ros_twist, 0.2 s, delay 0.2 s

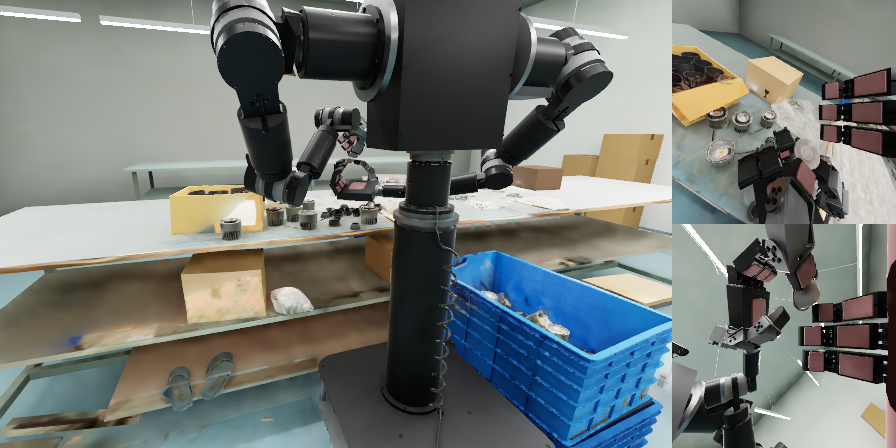R 528 25 273, 82 1 58, -4 100 3, 27, tips -23 92 161, -25 131 159, -40 137 123, -36 158 99. L 524 22 310, 8 -58 -81, -98 9 -16, 63, tips -22 -98 158, -20 -163 175, -26 -184 149, -25 -203 121. Camera -733 517 389, 91 -32 -28, -33 -94 0

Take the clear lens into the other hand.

right_twist: {linear: {x: 0.000, y: 0.000, z: 0.000}, angular: {x: 0.00, y: 0.00, z: 0.00}}
right_gripper: {position: 0.026}
right_thumb: {thumb_x: 0.000, thumb_y: 0.000, thumb_z: 0.000}
right_index: {index_x: 0.000, index_y: 0.000, index_z: 0.000}
right_middle: {middle_x: 0.000, middle_y: 0.000, middle_z: 0.000}
right_ring: {ring_x: 0.000, ring_y: 0.000, ring_z: 0.000}
left_twist: {linear: {x: -0.004, y: -0.001, z: -0.009}, angular: {x: -0.01, y: 0.02, z: 0.00}}
left_gripper: {position: 0.062}
left_thumb: {thumb_x: 0.000, thumb_y: 0.000, thumb_z: 0.000}
left_index: {index_x: 0.000, index_y: 0.000, index_z: 0.000}
left_middle: {middle_x: 0.000, middle_y: 0.000, middle_z: 0.000}
left_ring: {ring_x: 0.000, ring_y: 0.000, ring_z: 0.000}
